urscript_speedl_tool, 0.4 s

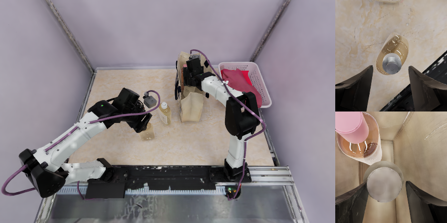R 126 707 618, 3 64 77, 100 -5 0, 61. L -148 666 324, 39 85 34, 66 0 -75, 56. Camera 854, -3 86 50, 100 3 0

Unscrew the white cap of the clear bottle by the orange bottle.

speedl(in_tool([0.057, 0.022, -0.194, -0.05, -0.08, -0.03]), a=5) # right
rq_move(85) # right
speedl(in_tool([-0.011, 0.001, 0.006, -0.01, -0.03, -0.01]), a=5) # left
rq_move(99) # left
